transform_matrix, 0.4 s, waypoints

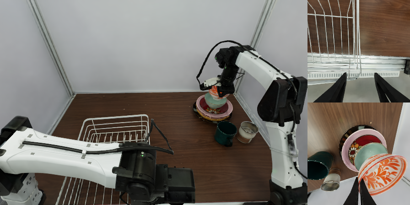R 466 -333 179, 21 -7 -97, 96 -16 22, 3. L 27 14 153, 31 -10 -95, 7 -99 13, 58. Camera -170 11 657, 77 0 -63, -1 -100 -1
right matrix: 0.176 0.961 0.212 0.466 0.984 -0.165 -0.073 -0.333 -0.035 0.221 -0.975 0.179; gripper: 0.003
left matrix: 0.949 0.072 0.307 0.027 0.108 -0.989 -0.099 0.014 0.297 0.127 -0.946 0.153; gripper: 0.058

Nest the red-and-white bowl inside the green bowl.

right matrix: 0.171 0.952 0.253 0.476 0.985 -0.164 -0.048 -0.333 -0.004 0.257 -0.966 0.188; gripper: 0.000
left matrix: 0.949 0.072 0.307 0.027 0.108 -0.989 -0.099 0.013 0.297 0.127 -0.946 0.153; gripper: 0.057
